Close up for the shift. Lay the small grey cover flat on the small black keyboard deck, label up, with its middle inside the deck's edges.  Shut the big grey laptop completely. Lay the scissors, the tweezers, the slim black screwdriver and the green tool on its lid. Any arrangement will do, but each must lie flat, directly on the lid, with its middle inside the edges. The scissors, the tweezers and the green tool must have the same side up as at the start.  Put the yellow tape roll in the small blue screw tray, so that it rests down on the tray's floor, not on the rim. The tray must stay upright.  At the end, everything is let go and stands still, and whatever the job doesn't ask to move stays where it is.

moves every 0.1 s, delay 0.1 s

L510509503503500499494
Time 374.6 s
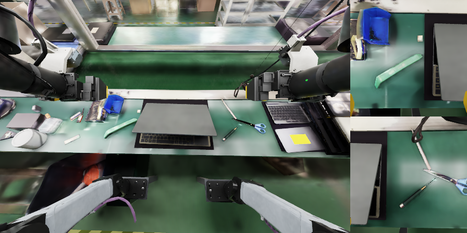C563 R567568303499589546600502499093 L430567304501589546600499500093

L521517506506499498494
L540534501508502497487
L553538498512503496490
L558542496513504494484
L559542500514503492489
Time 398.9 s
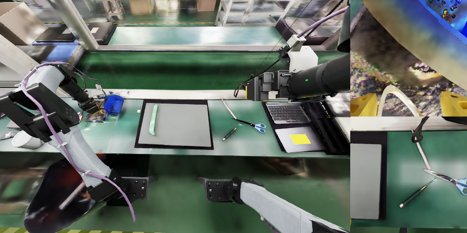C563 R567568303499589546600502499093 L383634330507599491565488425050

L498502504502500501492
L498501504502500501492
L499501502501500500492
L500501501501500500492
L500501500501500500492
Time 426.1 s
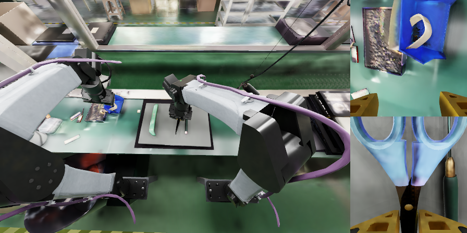C563 R502627312494600508597507478011 L411605323460589520592539507049

R488510496495488495490
R498506496495493496490
R500502497496495497490
R501497496497496498490
R502499496497496497490
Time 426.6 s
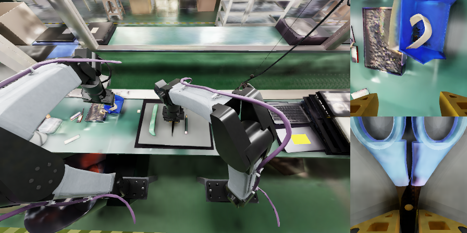C563 R495635312498600501600502491011 L411605323460589520592539507049

R502499496498496498490
R502499496498496498490
R502499496498496498490
R501499496498496498490
R501499496499496498519
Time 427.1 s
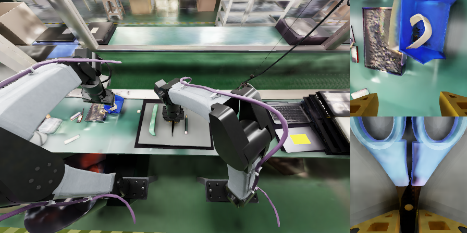C563 R495635312498600500600502492011 L411605323460589520592539507049

R501499496499497499519
R502499496499497499515
R504499496
R504499496
R504500497
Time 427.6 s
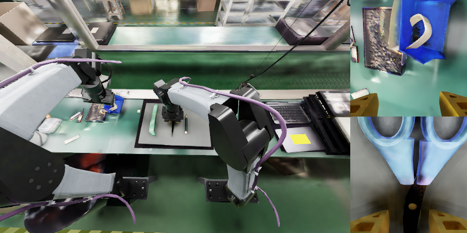C563 R494635312498600500600502495028 L411605323460589520592539507049

R504500497
R503499497
R503499497
R503499497
R503499497
R503500497
R503499497
R502500498
hold
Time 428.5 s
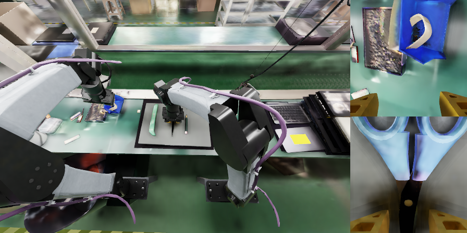C563 R495635311499600499600500495028 L411605323460589520592539507049

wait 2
R498484503505499504500
R495468504509498508500
R500448508516492516500
R502429517524487524500
R524423523536480531500
